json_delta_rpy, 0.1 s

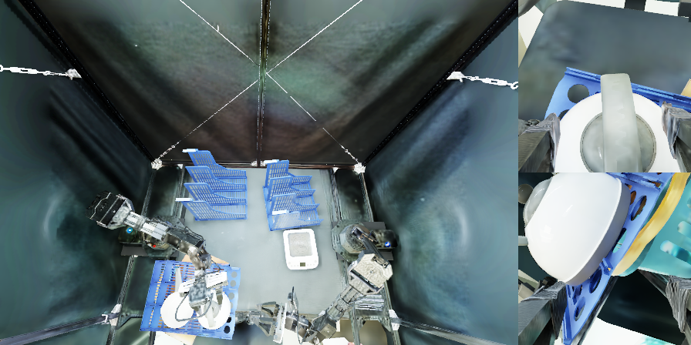R -296 5 185, 30 95 -7, 49 -21 -85, 53. L -275 157 294, -82 -19 -54, -24 97 2, 56. Camera -185 17 1139, 44 -1 -90, 2 -100 2

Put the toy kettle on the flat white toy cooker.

{"right": {"rotation": {"roll": -0.2, "pitch": 0.0, "yaw": 0.1}, "grip": 0.74}}
